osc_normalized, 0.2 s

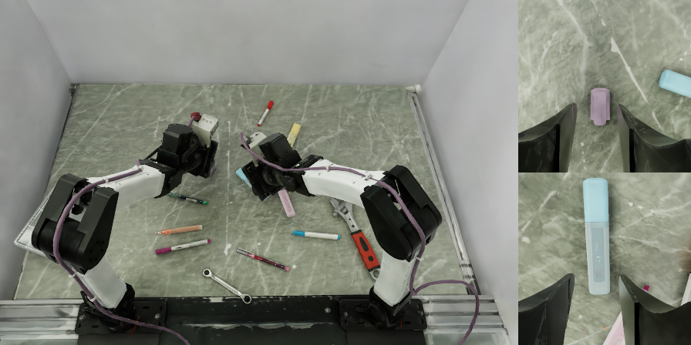R 333 -25 46, 46 43 -78, 67 -75 -2, 45. L 401 128 72, 72 -37 -59, -46 -89 0, 40. Camera -180 15 950, 52 -3 -85, -2 -100 3

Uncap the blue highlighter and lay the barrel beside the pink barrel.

[0.000, 0.001, -0.011, -0.003, 0.002, 0.007, 0.00, 0.000, 0.000, 0.000, 0.000, 0.000, 0.000, 0.10]
